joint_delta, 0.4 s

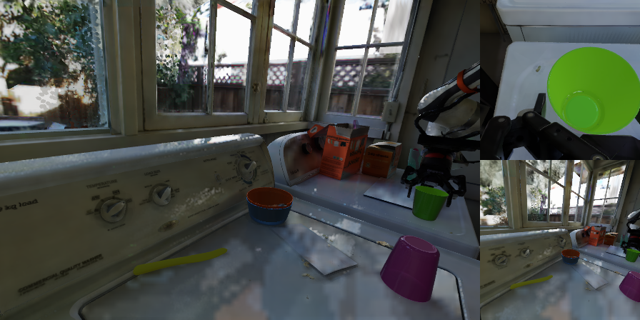R joints -21 37 -9 -96 35 95 29, 523 -139 50, -21 68 -71, 96 27 -2, 84. Camera 346 690 306, 77 -58 -26, -58 -81 7

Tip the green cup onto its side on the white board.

R502485500476508516484499
